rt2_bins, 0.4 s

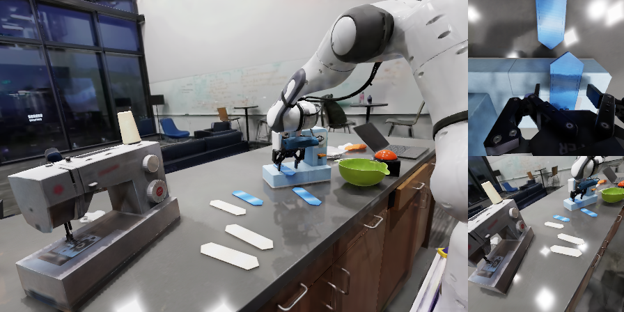R 624 -327 80, 18 -11 -98, 51 86 0, 79. Camera 31 491 414, 74 -63 -25, -66 -75 -7

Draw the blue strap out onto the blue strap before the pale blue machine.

0 128 128 124 128 128 128 141
